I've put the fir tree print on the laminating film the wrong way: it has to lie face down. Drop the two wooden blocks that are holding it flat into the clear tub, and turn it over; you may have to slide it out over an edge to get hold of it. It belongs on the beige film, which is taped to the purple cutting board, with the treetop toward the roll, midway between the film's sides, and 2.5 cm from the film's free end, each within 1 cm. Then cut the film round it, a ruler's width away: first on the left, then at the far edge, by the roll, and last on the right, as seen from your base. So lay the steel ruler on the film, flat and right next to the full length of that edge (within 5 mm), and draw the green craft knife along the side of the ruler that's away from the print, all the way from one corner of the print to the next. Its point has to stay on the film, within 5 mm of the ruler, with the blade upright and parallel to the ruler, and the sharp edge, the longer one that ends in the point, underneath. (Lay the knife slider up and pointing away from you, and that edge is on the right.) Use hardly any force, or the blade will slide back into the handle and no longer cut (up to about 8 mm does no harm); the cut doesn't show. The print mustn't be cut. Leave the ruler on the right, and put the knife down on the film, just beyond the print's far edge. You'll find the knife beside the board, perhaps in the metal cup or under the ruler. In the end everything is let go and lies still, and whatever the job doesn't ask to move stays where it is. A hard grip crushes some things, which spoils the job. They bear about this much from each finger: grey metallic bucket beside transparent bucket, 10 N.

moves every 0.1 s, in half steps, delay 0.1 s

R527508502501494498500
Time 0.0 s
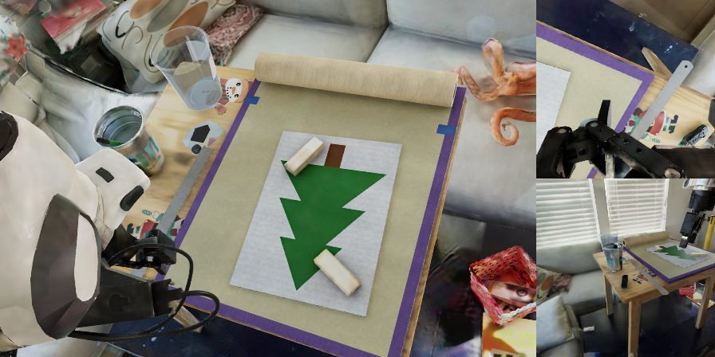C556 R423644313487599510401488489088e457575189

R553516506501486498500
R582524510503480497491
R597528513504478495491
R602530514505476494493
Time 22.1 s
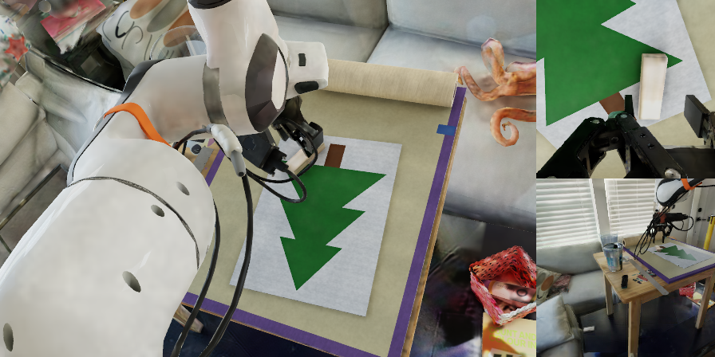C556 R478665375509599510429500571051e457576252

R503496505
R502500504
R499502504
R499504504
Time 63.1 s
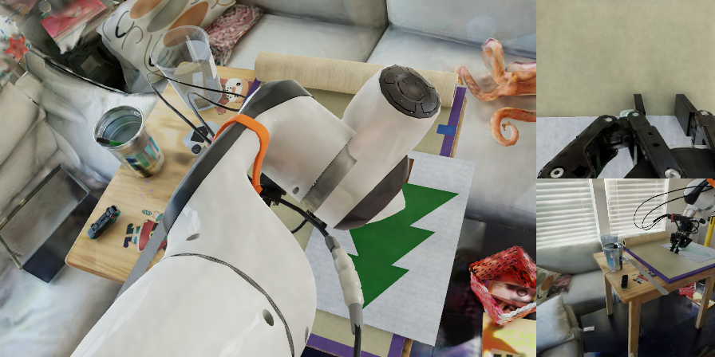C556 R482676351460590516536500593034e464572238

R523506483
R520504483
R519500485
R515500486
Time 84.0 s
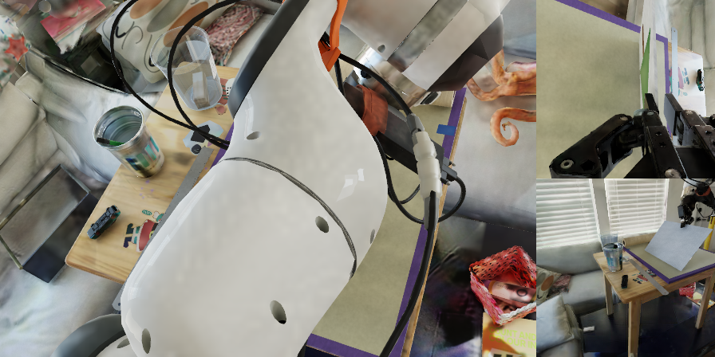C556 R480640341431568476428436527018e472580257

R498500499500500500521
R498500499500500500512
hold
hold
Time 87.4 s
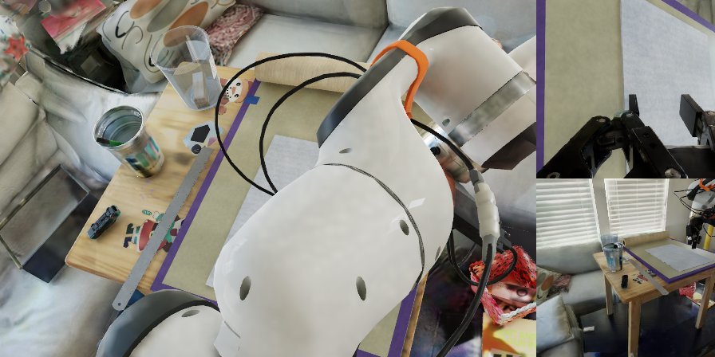C556 R497668333428566477431435531043e478584261

R538512499502492494500
R541512499502492494500
R537512500502492494500
R530512502501492496500
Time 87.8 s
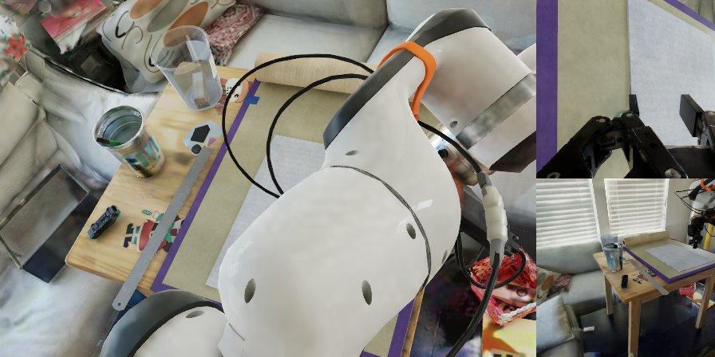C556 R499668332428566478430435530043e479584261

R526512504501492496500
R523512504501492496500
R523512504501492496500
R523512504501492496500
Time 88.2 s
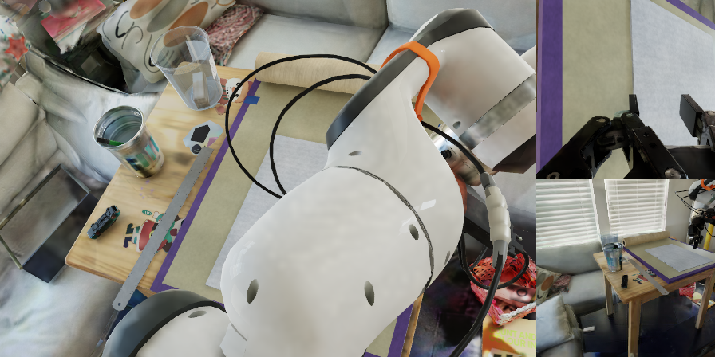C556 R500668332429567477430435529043e479584261

R520510504500494497500
R514508502
R508502499
R503498497
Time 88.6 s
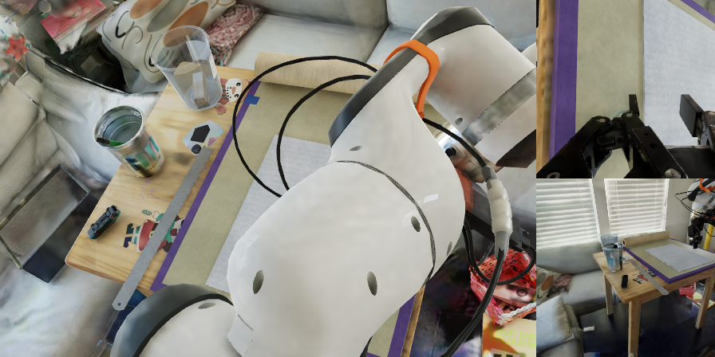C556 R503670332431568476428436527043e480586263

R500494497
R497494497
R497496497
R497498497
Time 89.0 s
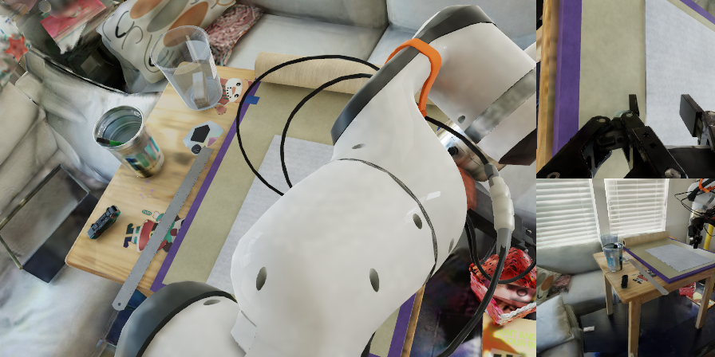C556 R503669332430568475428436527043e480586263

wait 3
R500476497
R502454494
R488438484498502490500
R474432475496502480500
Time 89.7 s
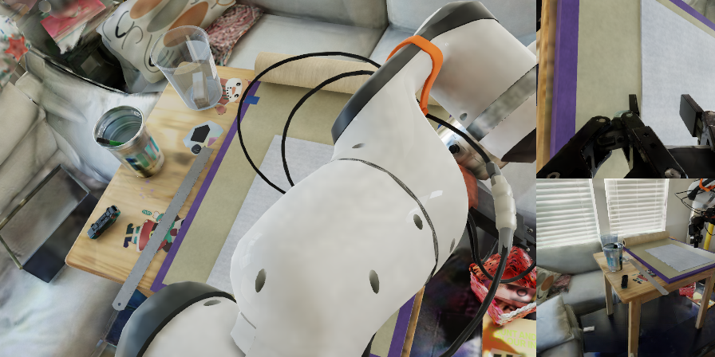C556 R503666331430567475428436527043e479585262

R448452463492502472500
R420474452490504465500
R413498451492504467500
R407514448493506465500
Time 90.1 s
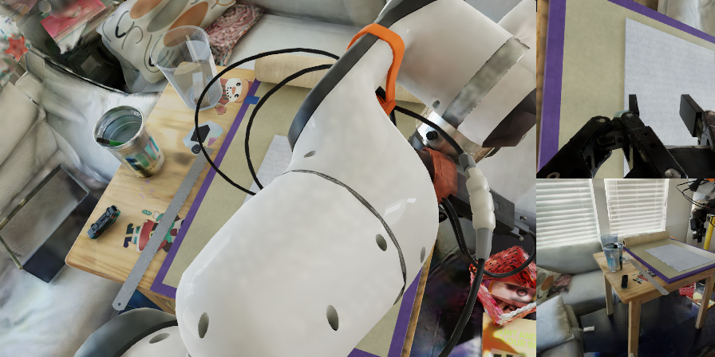C556 R497659326441575470420448529043e474579254

R405522444495506464500
R411524444496506462500
R408524441494506461494
R408524441496506459494
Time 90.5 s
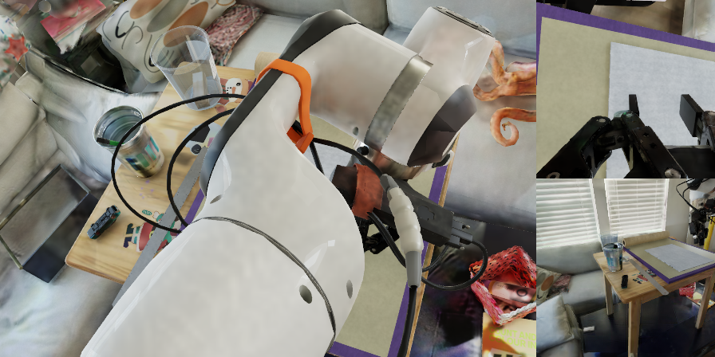C556 R485661320454582465412465532042e466573242

R411524444497506460495
R411524444497506460500
R414524444497506460500
R421524447497504463500
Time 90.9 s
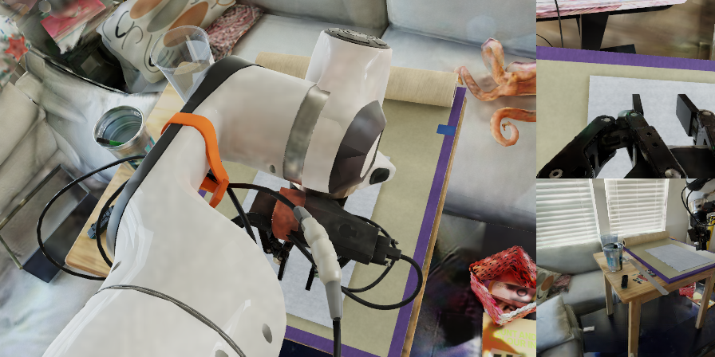C556 R472663312470587460407483534037e461570230

R445520463501504474500
R457526470503504479500
R466528475503506481500
R469532478503506481500
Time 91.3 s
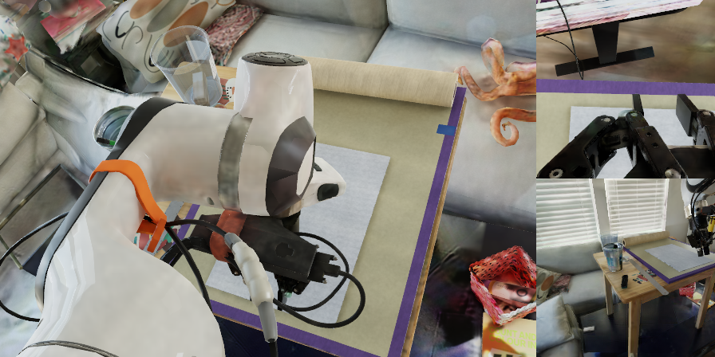C556 R465665307480589458406495534037e459569224

R473526485505504485500
R481526491506502490500
R488528495507502492500
R491530498507504495500
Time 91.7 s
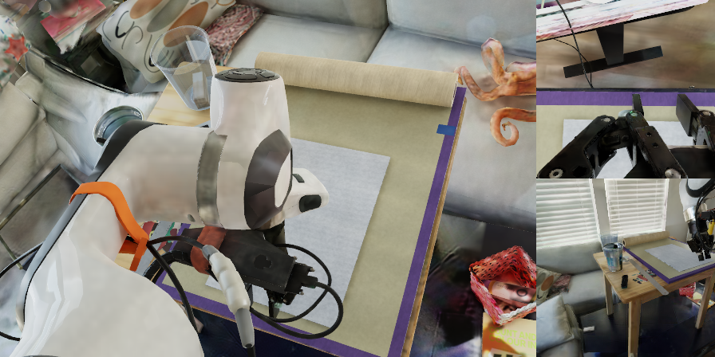C556 R462668305484589457406500534037e458569222

R491528498505504497500
R492528501505504497500
R492528501505502497500
R492530503505502497500
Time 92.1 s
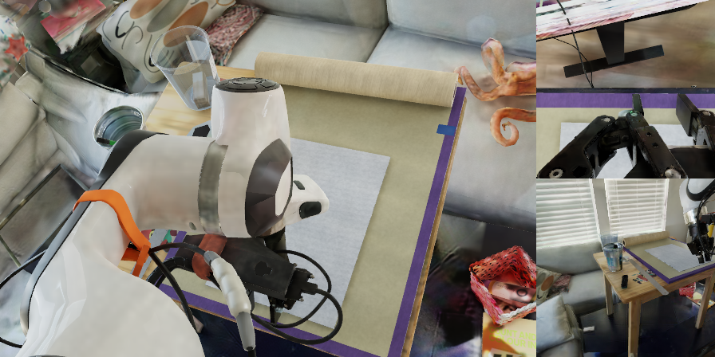C556 R462670304485589457406500534037e458569222

R492524503505502497500
R492520503505502497500
R493516505505502497500
R493514505505502497500
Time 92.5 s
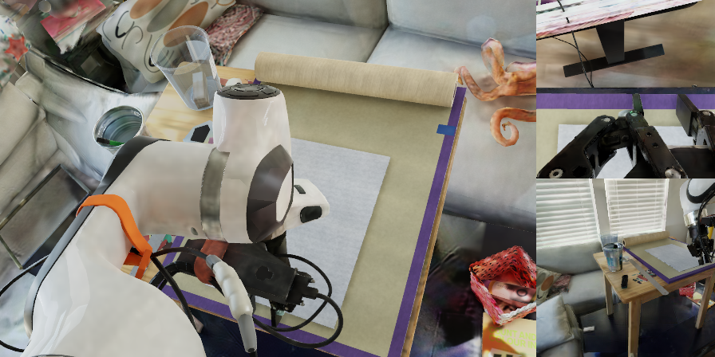C556 R462672304485589458406500535037e458569222

R493512505505502497500
R493512505505502497500
R493510502
R494506500
